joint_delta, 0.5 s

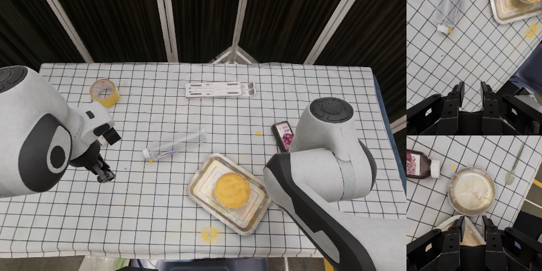R joints 3 -9 3 -149 -9 129 28, 385 -235 163, -16 -15 -97, -85 -48 22, 26. L joints 9 -28 -2 -151 -8 116 11, 344 266 250, -13 -12 -98, -70 -70 18, 26. Camera 216 21 858, 37 2 -93, 9 -100 1

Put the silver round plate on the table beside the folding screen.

R515697512594411538449501 L542593499518445533339501
